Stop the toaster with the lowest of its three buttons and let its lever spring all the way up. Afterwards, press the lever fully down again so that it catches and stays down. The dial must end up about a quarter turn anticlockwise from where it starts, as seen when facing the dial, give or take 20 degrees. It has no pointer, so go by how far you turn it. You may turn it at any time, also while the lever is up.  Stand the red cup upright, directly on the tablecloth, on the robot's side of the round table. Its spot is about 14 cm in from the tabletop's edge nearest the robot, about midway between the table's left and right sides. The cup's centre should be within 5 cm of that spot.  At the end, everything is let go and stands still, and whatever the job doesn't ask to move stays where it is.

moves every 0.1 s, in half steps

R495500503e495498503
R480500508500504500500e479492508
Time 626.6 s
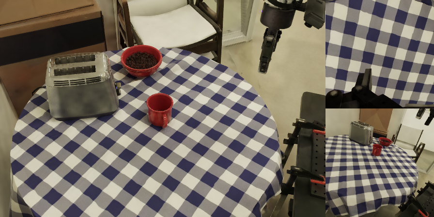C546 R569653426495598482463482409088e683562397

R456500517501506498500e452484518
R425500530503512497500e419476530
R392504540504516495500e383472542
R364516550504520493500e350472554
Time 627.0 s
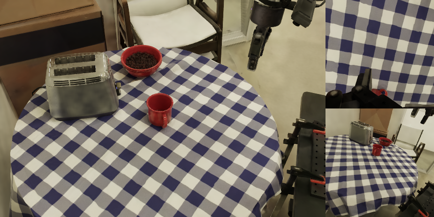C546 R561653429494598484458482411088e675560399

R340534557505522491500e320480561
R323552564508524490500e298492564
R313574569508524488500e281510563
R307594569510526489500e274532561
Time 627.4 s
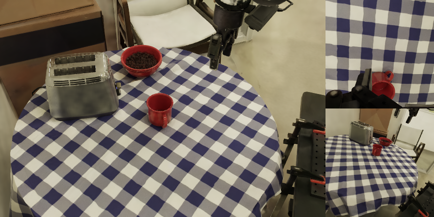C546 R539659437495599487448486416088e651559407

R308612565512524489500e274554554
R312626558512524489500e281574546
R321636551514522490500e294592538
R335640547515522492500e312604529
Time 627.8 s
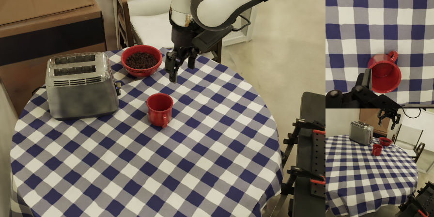C546 R515678443498600491438492422088e622567414

R353638542515520494500e333610521
R374630537514516496500e359608513
R395612531514514496500e386600509
R418588526513510498500e413584503
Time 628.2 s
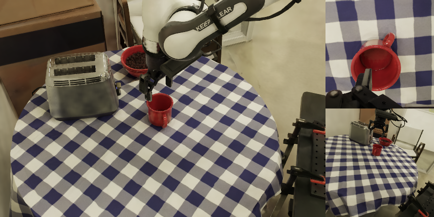C546 R499699447500600495432497426088e603580416

R439556520511508499500e441560500
R459526516508506501500e465536497
R474504515508504501500
R483492513506502500500
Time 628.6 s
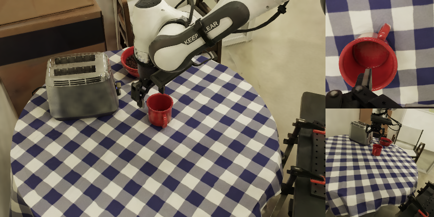C546 R494705448500600497431498428088e597586417

R487490513506502500500
R491492510506502500500
R495496509
R496498505
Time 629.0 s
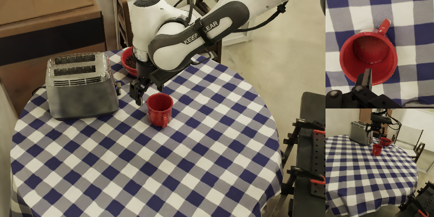C546 R493704449500600499431499428088e596587416

R497500503
hold
hold
hold
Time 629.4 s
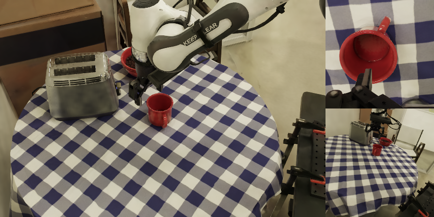C546 R492704449500600500430500428088e596587416

hold
hold
hold
R503514503498500499460
R504530508498500499460
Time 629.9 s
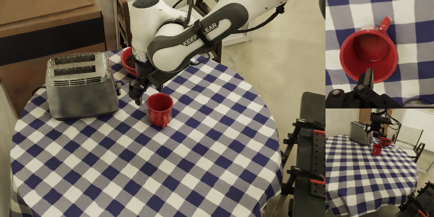C546 R493704449500600500430500428080e596587416

R504546512498500499460
R504554514498500499462
R499558516499500502471
R495556515499498504480
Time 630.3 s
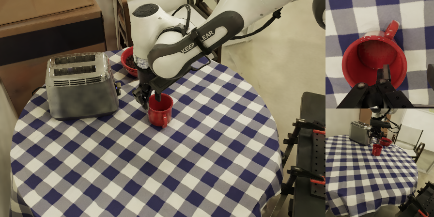C546 R495712450503600501430503429044e593590417

R492556512498498506488
R491556510498498506500
R489556507498498508500
R488556504498498508500
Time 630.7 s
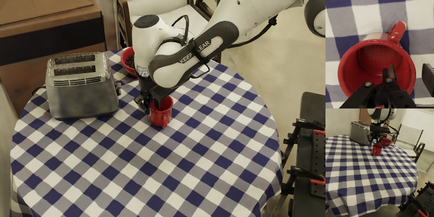C546 R495720452503600502430503429037e591594417

R489544503496498507500
R489532501496498507500
R487516500496498507463
R488506498494498506463
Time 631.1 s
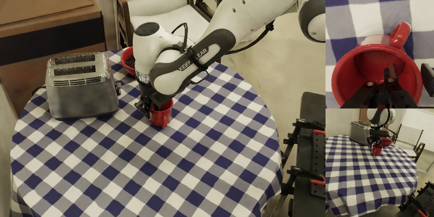C546 R495725452503600502430504429030e589597417

R488500498494498506466
R490500499494498506475
R490502497494498506485
R493502496494498504493
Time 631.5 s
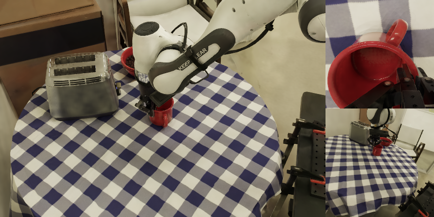C546 R494725452502600502430503429005e589597418

R493502496494498504500
R495502496496498505500
R497502497
R499502497
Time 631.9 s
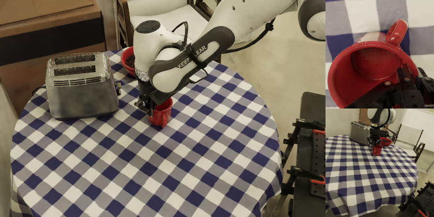C546 R493725452500600500430500429005e589597419

R501504496
R501504496
R503504497
R503480497
R505458497
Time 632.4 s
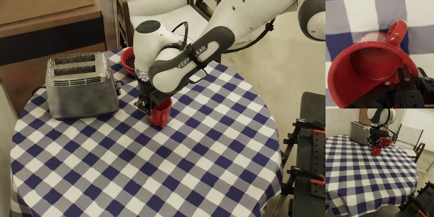C546 R493724452500600500430500428005e589597419

R505436497
R507416498
R511424499
R518440497
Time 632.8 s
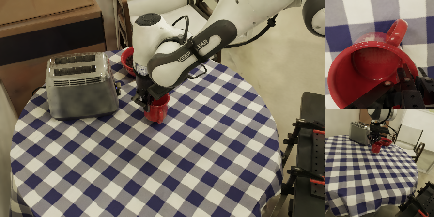C546 R490718452497600500430498428005e591594418

R524460497499500491496
R526474498499500491496
R524478497501500492496
R521478499501500492496
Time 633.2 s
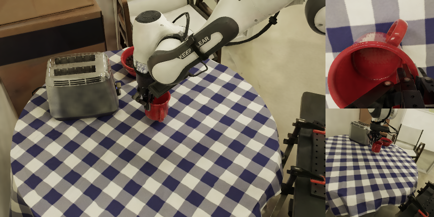C546 R491716452498600500430498428005e592593418

R519476500500500494496
R514480502
R510488503
R504496506
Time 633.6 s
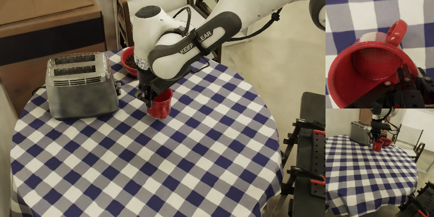C546 R493713451500600499430499428005e593591418

R503502505
R501506504
R497504501
R496504501
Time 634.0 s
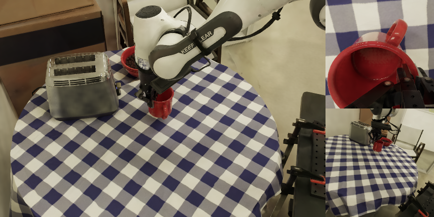C546 R494713452501600499431500428005e593591418

R494502500
R496502501
R495502503
R495502503
R495502503
R496502501
R496502501
R515502492
R533504483
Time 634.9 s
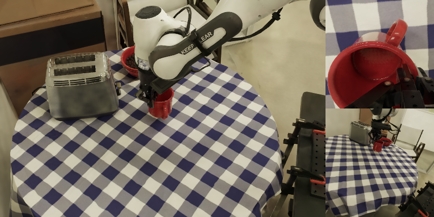C546 R495714451501600499431500428005e593591418

R554502476
R569498470
R580490467
R585486465
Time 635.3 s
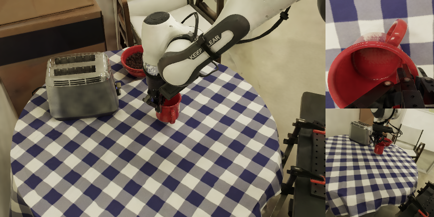C546 R502716448502600499431501428005e596587416

R592484463
R595484462
R597484460
R598484458
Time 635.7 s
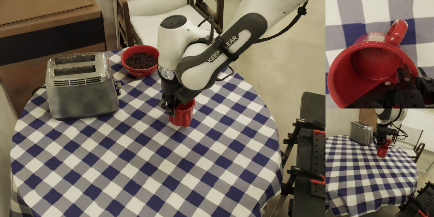C546 R513716443502600499431501428005e602580414

R598484458
R600484457
R602484458
R603484456
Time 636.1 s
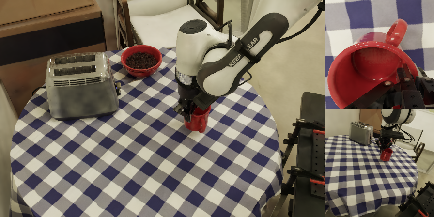C546 R526716438502600499431501428005e609574412

R605484456
R605484455
R578484467
R578482467
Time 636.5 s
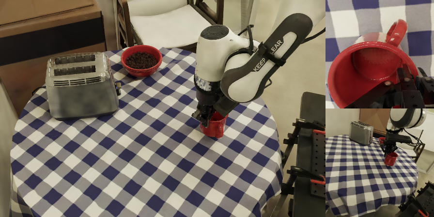C546 R539716432503600499431501428005e617569410

R581482465501502504496
R590484462
R596486458500502506496
R574484465500502506496
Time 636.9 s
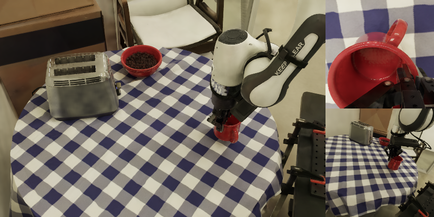C546 R550716428503600500431502428005e623565409

R564496471500502506496
R556508476500502506496
R539526483502502507496
R525540489
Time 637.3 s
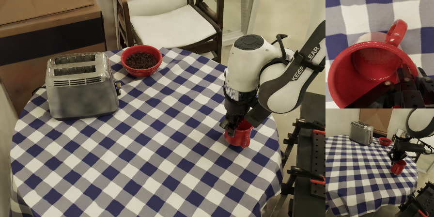C546 R558719425502600500431501428005e627564409

R511538493
R501536496
R497528497
R495520496
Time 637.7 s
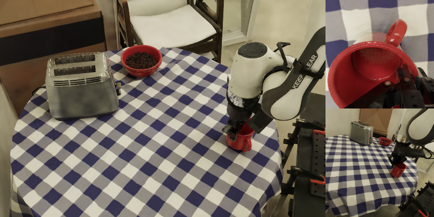C546 R560723425501600501431501428005e623565409

R493512496
R491506495
R491504495499502504533
R489502494499502504533
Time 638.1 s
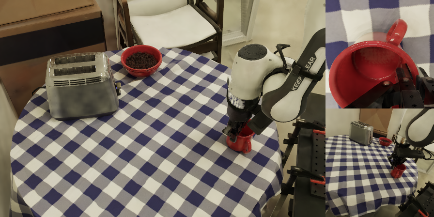C546 R560724425501600501431501428011e622566409

R491502495499502502530
R494502494497502501522
R495504496497502501513
R498504499500502500505
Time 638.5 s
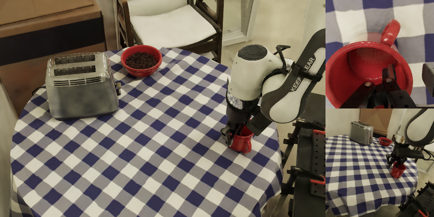C546 R559724423500600500430500428037e622566409

R501502504
R501502504
R501500504
R501498504
R501498504
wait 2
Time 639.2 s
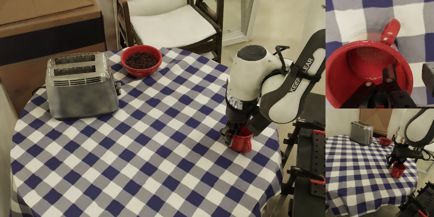C546 R558725424500600500430500428037e621566409

R501472503
R502446501
R504420499
R508400496
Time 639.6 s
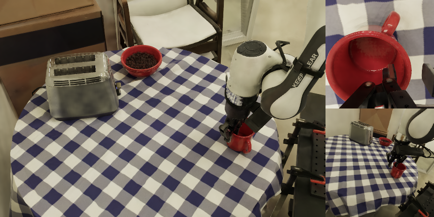C546 R557720425500600501430501428037e625564409

R511388491
R514384490
R517414487
R519446487
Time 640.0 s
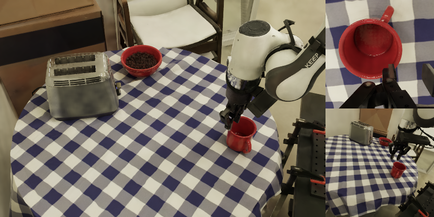C546 R556706425499600501430500428037e638560409

R521474488
R523490489
R523496489
R521496488
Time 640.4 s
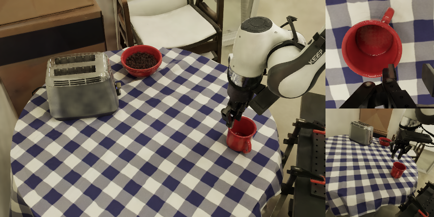C546 R557705425500600501430500429037e641559408

R514494488
R509492490
R504492495
R503494499
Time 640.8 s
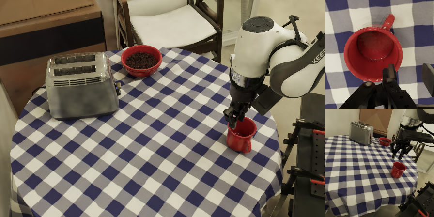C546 R559704424500600500430501429037e642559408

R500498500
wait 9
R496504501498502499500e494502500
R491504503497506501500e489502501
R481504506496514501500e480504502
